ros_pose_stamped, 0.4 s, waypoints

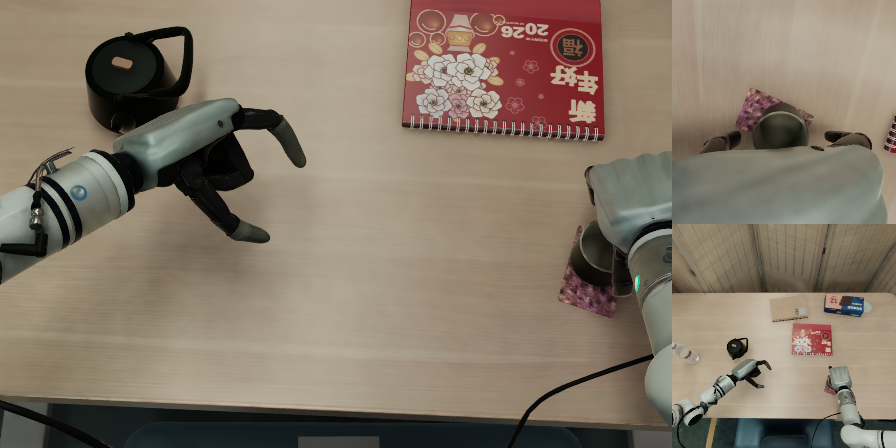R 357 -256 42, -1 9 -100, 99 11 0, 84, tips -17 72 139, -23 144 146, -29 68 88, -42 76 75, -56 79 64. L 367 58 108, -30 -79 -53, 94 -35 0, 70, tips -12 78 135, 1 139 148, 13 72 90, 29 79 81, 45 83 69. Camera -1 4 847, 42 0 -91, 2 -100 1
right_pose: {position: {x: 0.3573, y: -0.2556, z: 0.0424}, orientation: {x: -0.666, y: -0.745, z: -0.030, w: 0.033}}
right_gripper: {position: 0.0844}
right_thumb: {thumb_x: -0.0165, thumb_y: 0.0720, thumb_z: 0.1394}
right_index: {index_x: -0.0234, index_y: 0.1440, index_z: 0.1459}
right_middle: {middle_x: -0.0291, middle_y: 0.0682, middle_z: 0.0883}
right_ring: {ring_x: -0.0417, ring_y: 0.0761, ring_z: 0.0745}
right_little: {little_x: -0.0560, little_y: 0.0789, little_z: 0.0642}
left_pose: {position: {x: 0.3666, y: 0.0575, z: 0.1076}, orientation: {x: 0.719, y: 0.498, z: -0.399, w: 0.276}}
left_gripper: {position: 0.0704}
left_thumb: {thumb_x: -0.0123, thumb_y: 0.0784, thumb_z: 0.1350}
left_index: {index_x: 0.0011, index_y: 0.1388, index_z: 0.1479}
left_middle: {middle_x: 0.0131, middle_y: 0.0715, middle_z: 0.0901}
left_ring: {ring_x: 0.0288, ring_y: 0.0793, ring_z: 0.0810}
left_little: {little_x: 0.0446, little_y: 0.0833, little_z: 0.0686}

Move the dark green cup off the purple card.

right_pose: {position: {x: 0.3548, y: -0.2539, z: 0.0324}, orientation: {x: -0.666, y: -0.744, z: -0.030, w: 0.033}}
right_gripper: {position: 0.0416}
right_thumb: {thumb_x: -0.0143, thumb_y: 0.0838, thumb_z: 0.1304}
right_index: {index_x: -0.0251, index_y: 0.1303, index_z: 0.1464}
left_pose: {position: {x: 0.3666, y: 0.0575, z: 0.1078}, orientation: {x: 0.719, y: 0.498, z: -0.399, w: 0.276}}
left_gripper: {position: 0.0674}
